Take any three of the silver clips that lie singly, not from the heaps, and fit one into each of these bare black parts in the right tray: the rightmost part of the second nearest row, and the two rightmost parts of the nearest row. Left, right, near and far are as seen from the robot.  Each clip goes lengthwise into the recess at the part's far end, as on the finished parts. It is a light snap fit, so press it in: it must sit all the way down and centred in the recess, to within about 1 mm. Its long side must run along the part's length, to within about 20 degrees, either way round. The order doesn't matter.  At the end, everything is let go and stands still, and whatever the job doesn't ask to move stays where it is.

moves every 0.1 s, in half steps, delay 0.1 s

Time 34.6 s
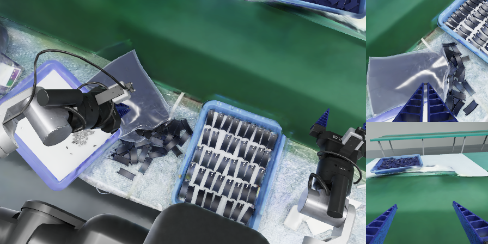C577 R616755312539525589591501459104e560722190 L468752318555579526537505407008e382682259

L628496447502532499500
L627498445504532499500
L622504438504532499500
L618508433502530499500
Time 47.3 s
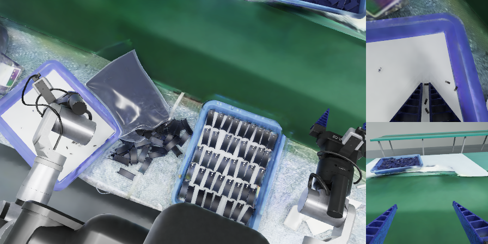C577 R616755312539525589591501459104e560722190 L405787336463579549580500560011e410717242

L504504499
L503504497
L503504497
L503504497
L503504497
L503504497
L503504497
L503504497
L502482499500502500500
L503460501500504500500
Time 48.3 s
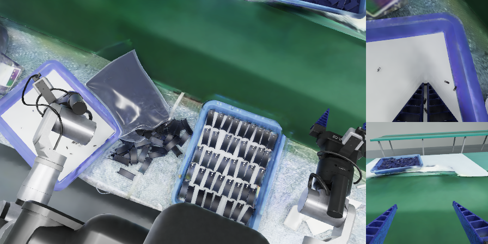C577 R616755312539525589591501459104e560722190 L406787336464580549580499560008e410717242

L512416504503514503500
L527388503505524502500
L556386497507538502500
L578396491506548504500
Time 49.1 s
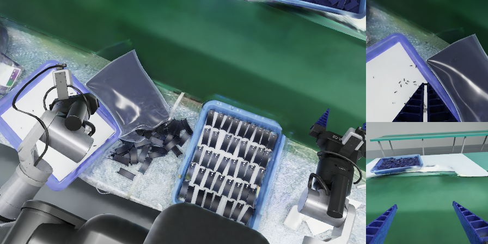C577 R616755312539525589591501459104e560722190 L428759331490578561599500516008e398710238

L606472470505556502500
L605476468505556502500
L604482464505556502500
L606484464505558502500
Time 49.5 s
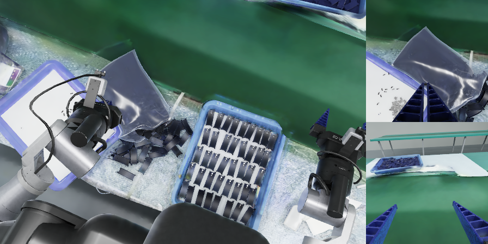C577 R616755312539525589591501459104e560722190 L453753324518577562595503470008e394706240

L607486461505558502500
L606488457505558502500
L606492453505558502500
L604496452505556502500e519506546
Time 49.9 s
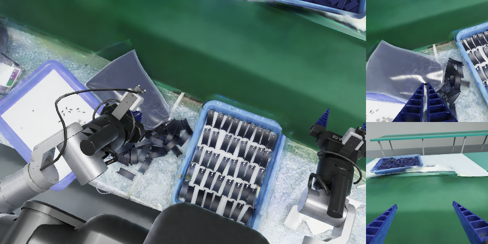C577 R616755312539525589591501459104e560722190 L472752315538576552578505437008e393704246

L602502446505556502500e527510545
L603504443504556501500
L601508438503558503500
L596512435505558502500
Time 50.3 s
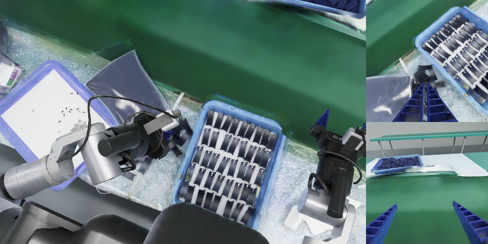C577 R616755312539525589591501459104e560722190 L496753301557576531540507409008e399706257

L595516427505556502500
L595522421503556503500
L593526417503556503500
L589530417504554501500e579524529
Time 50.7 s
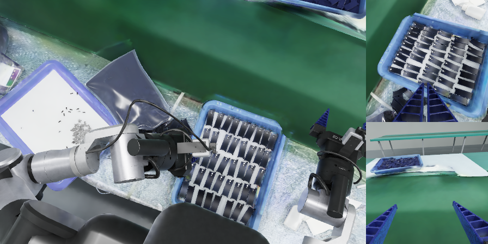C577 R616755312539525589591501459104e560722190 L516757285563577507499510400008e410709267

L585534412504552501500e582524519
L582540410503550503500
L577546414503546503500
L575554419503544501500
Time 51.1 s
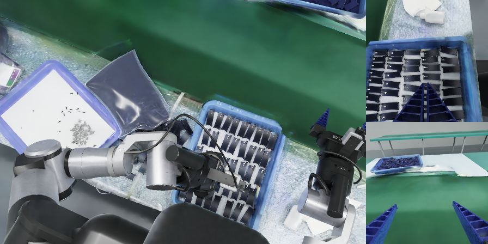C577 R616755312539525589591501459104e560722190 L533765265561578484462511408007e427713272

L563558434503534501508
L552556451503524501500
L532546471503514501500
L500500500500500500500
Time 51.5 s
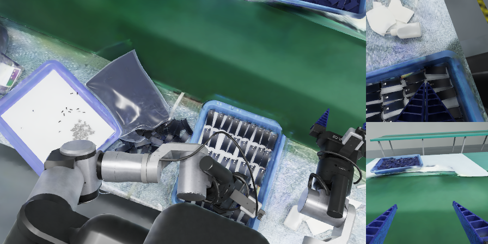C577 R616755312539525589591501459104e560722190 L545775252555578472443512419005e442715272

L500500500500500500500
L508504497
L506506498
L502498506
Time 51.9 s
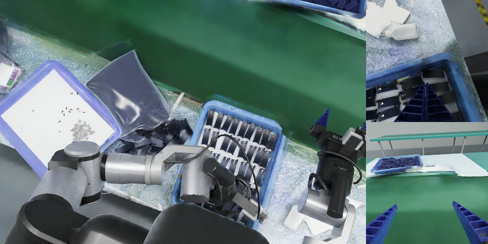C577 R616755312539525589591501459104e560722190 L546777250554579470441511420005e444715271

L502498506
L501498504
hold
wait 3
L501500502500500500540
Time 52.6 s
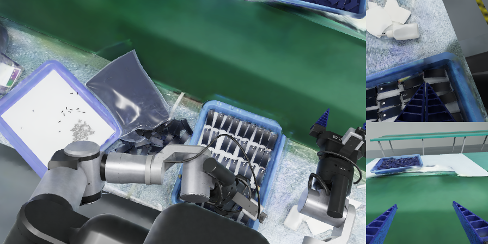C577 R616755312539525589591501459104e560722190 L546777251555578471441511420005e444715271

L500500500500500500540
L500500500500500500540
L500500500500500500528
L500500500500500500516
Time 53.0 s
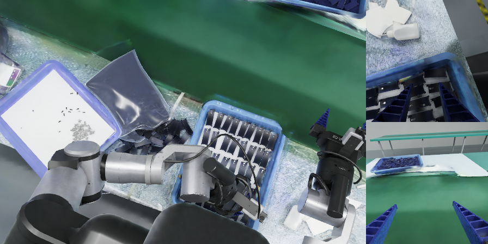C577 R616755312539525589591501459104e560722190 L546777251555578471441512420049e444715271

L500500500500500500506
L500500500
L500500500
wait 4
L500500500
L490506512495494504460
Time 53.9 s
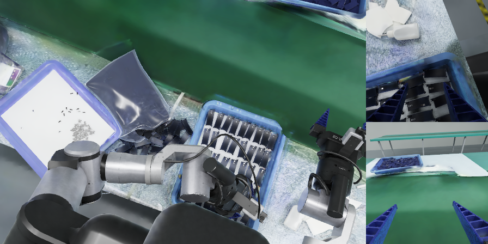C577 R616755312539525589591501459104e560722190 L546777251555578471441512420065e444715271

L479510525492488507460
L468528539488480509468
L463540543486478509488
L470542534490486508500
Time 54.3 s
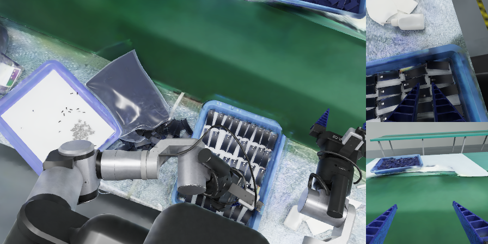C577 R616755312539525589591501459104e560722190 L542780256554579471449504414023e441715272

L485532518495494504500
L494518506
L497508499
hold
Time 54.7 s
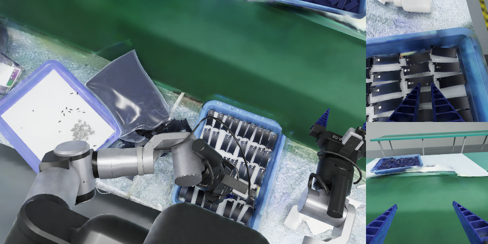C577 R616755312539525589591501459104e560722190 L539786260553580471453500412021e439715271

hold
L499506498
L500510500
L500510500
L499506498
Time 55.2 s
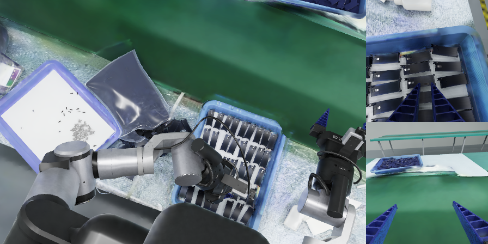C577 R616755312539525589591501459104e560722190 L539787261554579471453500412021e439715271

L499506496
L497508497500500500486
L496508499501500502486
L493508498501500502493
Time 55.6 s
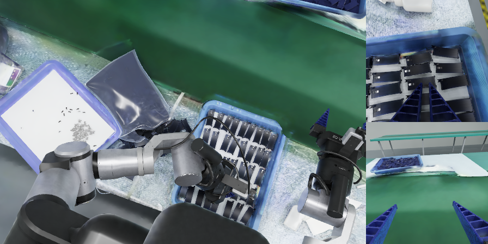C577 R616755312539525589591501459104e560722190 L539787261554579471453500412010e439715271

L493506498
L494506500
L494506500
L494506500
L494506500
L494506500
L494506500
L497500499
L499494498
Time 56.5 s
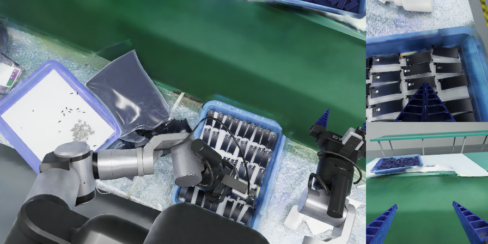C577 R616755312539525589591501459104e560722190 L539787261555579472453501412004e439716271

L500494500500500500516
L503492501499500498516
L503494501499500498510
L502494499
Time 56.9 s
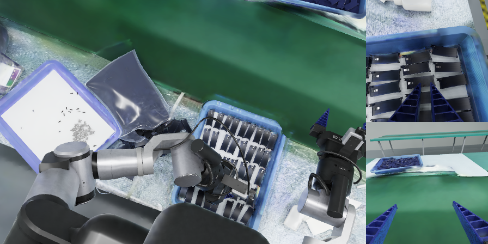C577 R616755312539525589591501459104e560722190 L539787261554579472453500412019e439715271

L504496499
L504496499
L504496501
L504496501
L503496501
L502498499
hold
L501500504500494500500
L500500506501488502500
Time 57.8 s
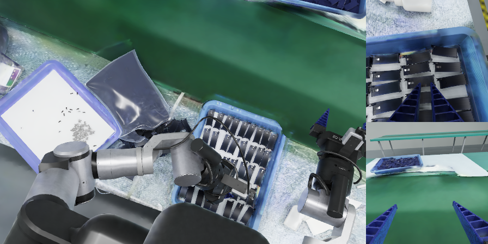C577 R616755312539525589591501459104e560722190 L539786261554579472454500411020e439715271

L499502503501492502500
L501504497
L498506501
L494506502
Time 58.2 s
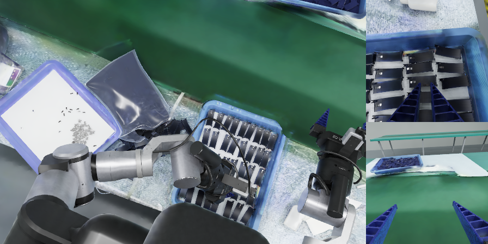C577 R616755312539525589591501459104e560722190 L539786262555579475458500409020e438716270

L492506501
L492508503
L492506503
L492506503
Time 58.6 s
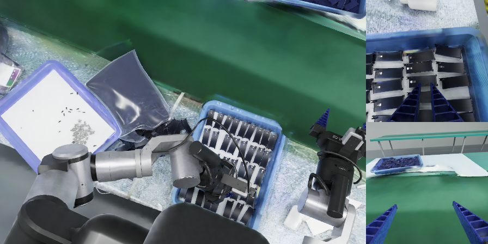C577 R616755312539525589591501459104e560722190 L539787262556579474458501409020e438716270

L494506502
L494506500
L494506502
L494506502
L494504502
L494504502
L494506500
L492506501
L492506501501500502487
L492506501501500502487
L494506500501500502493
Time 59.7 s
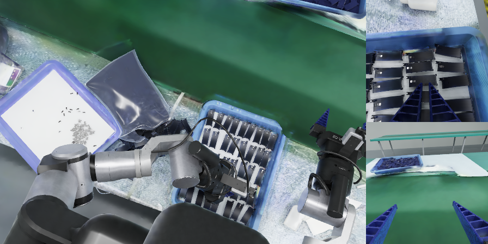C577 R616755312539525589591501459104e560722190 L539787262556579474458500409011e438716270

L494506500
L494504500
L494504500
L496504499
L496506499
L496506499
L496504499
L496504499
L496504499
L496504499
L496504499
L499490498500502500500
L505476496
L516466486505508496500
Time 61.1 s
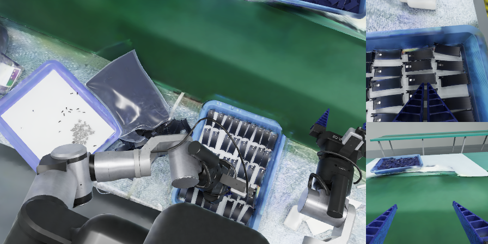C577 R616755312539525589591501459104e560722190 L538787262555579474458500409008e437716270

L529462479508512493500
L529470468506516494500
L530476470506516494500
L522484479505510496500
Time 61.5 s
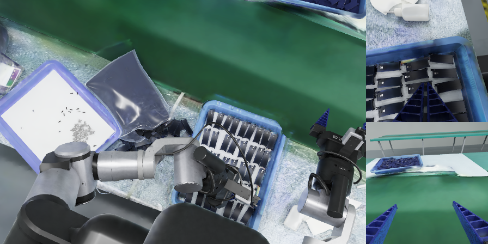C577 R616755312539525589591501459104e560722190 L541782258555579474452504413008e439716271

L519488482505508496500
L518490481505508496500
L518490481503510497500
L517490483503508497500
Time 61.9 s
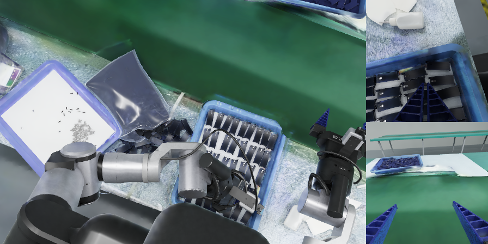C577 R616755312539525589591501459104e560722190 L544780254554579473446509417008e442716271

L514494491503504497500
L512494487501506497500
L514494486501506497500e512492510
L515492488503506497500
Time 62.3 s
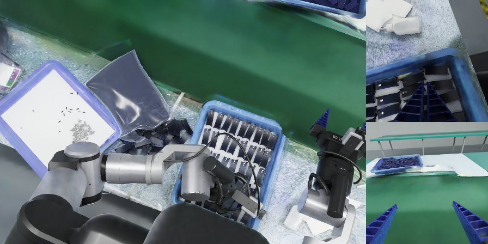C577 R616755312539525589591501459104e560722190 L546780252554579472443510419008e444716271

L510494492
L507496495
L507494495
L508494497
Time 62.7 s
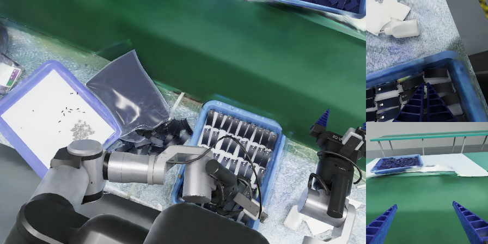C577 R616755312539525589591501459104e560722190 L547780251554579472441512420008e445715272

L508494497
L506494498
L504496499
L504496499
L501498497
hold
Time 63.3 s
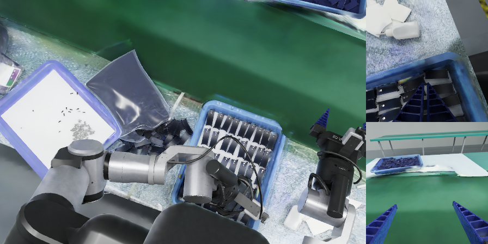C577 R616755312539525589591501459104e560722190 L547779251554579472441512420008e446715272

hold
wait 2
L506504494
L514510486
L516516486
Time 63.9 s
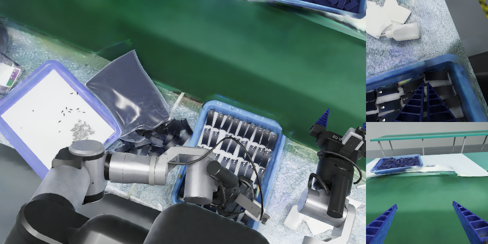C577 R616755312539525589591501459104e560722190 L548779250555579472441513420008e446715271

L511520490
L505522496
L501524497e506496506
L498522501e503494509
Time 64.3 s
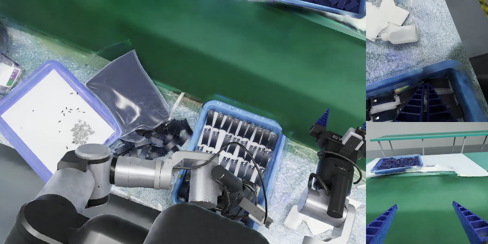C577 R616755312539525589591501459104e560722190 L551782248555579472441513420008e449716270

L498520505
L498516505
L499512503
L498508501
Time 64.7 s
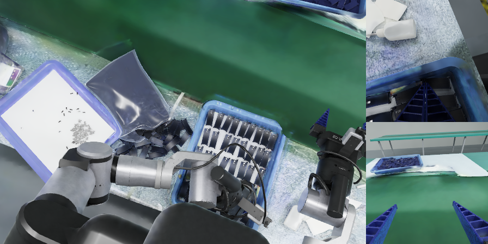C577 R616755312539525589591501459104e560722190 L551786248555579472441512420004e450715271

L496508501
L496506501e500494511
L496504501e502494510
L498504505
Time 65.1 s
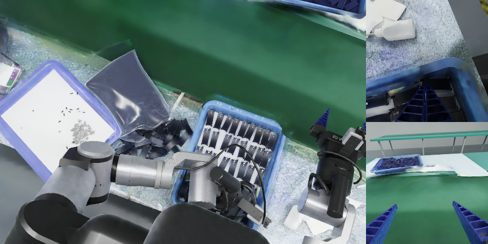C577 R616755312539525589591501459104e560722190 L551787248555579471441512420004e450715271

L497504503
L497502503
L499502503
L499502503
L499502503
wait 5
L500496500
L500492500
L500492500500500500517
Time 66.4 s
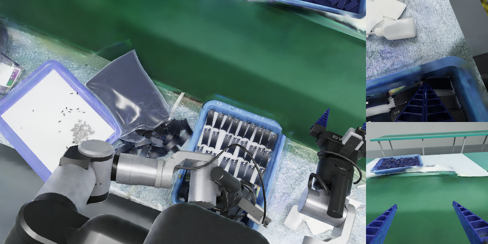C577 R616755312539525589591501459104e560722190 L550787248554579472441512420004e450715272

L502492499499500498517
L500476500499500498510
L498462501499498498500
L480442514499486498505
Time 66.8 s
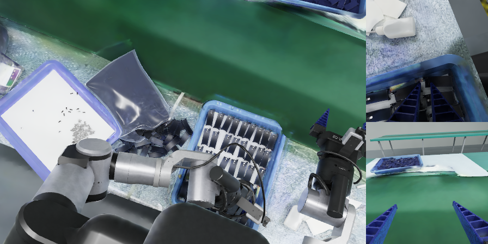C577 R616755312539525589591501459104e560722190 L549786249554580472441512420020e449714272

L457434528499474498505e433494514
L443446531499472496507e420498502
L442458528499472496505
L456476518497478497505
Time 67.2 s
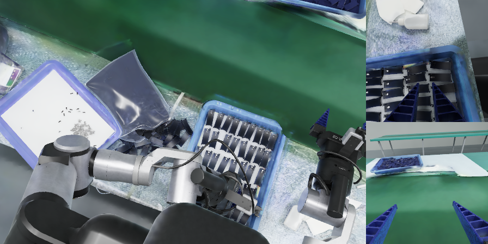C577 R616755312539525589591501459104e560722190 L540775256558580483457512411027e437713274

L476482509499486496500
L491490503499492498500
L499494496
L503494497
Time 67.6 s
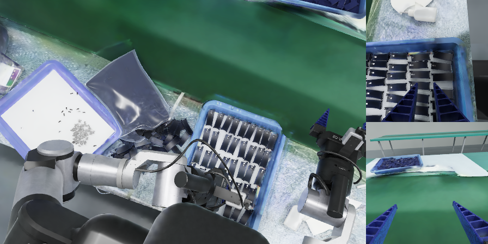C577 R616755312539525589591501459104e560722190 L534773258560579488466512407030e429714272

L502494495
L502496495
hold
hold
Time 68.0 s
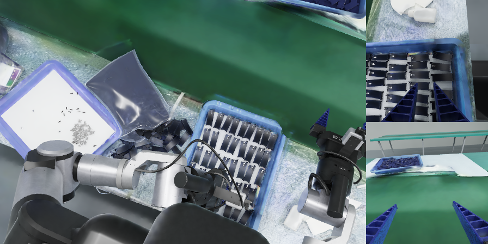C577 R616755312539525589591501459104e560722190 L534772258560579488466512407030e429714271

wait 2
L510502492498494501490
L518504485496488501490
L525510476494480500494
L528518471494474500500
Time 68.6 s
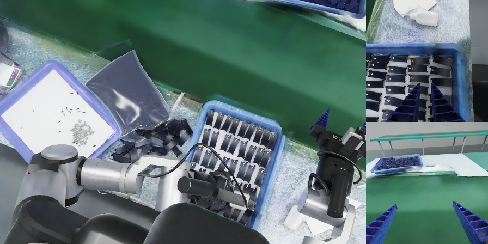C577 R616755312539525589591501459104e560722190 L537772257561579490470511405021e431715269

L528520466492474501500
L526520467492474503500
L526522471492474503500
L525524470492474501500
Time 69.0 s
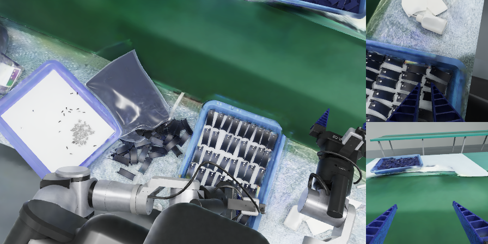C577 R616755312539525589591501459104e560722190 L543775252562579499489507401021e437721258

L521530475492474503500
L520532474492474503500e528508466
L515526482494480502500e520502486
L509518488498490501500
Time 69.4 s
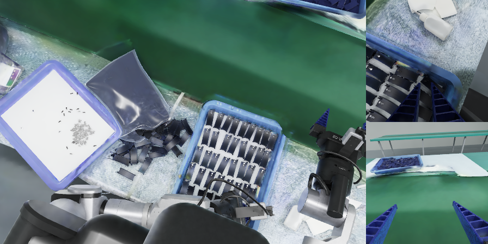C577 R616755312539525589591501459104e560722190 L548781247560579507511501401021e443724248

L505508496
L501504496
hold
hold
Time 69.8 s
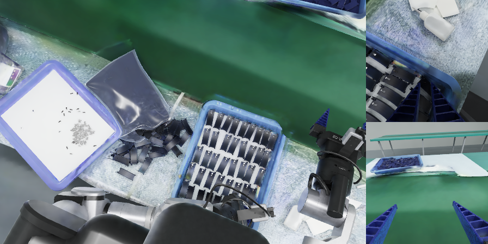C577 R616755312539525589591501459104e560722190 L549782246560579509514500401021e444724246

L503504501500498500494
L504508505500494500494
L501508504
L501508504e504496524
L502510506498496501500e507494530
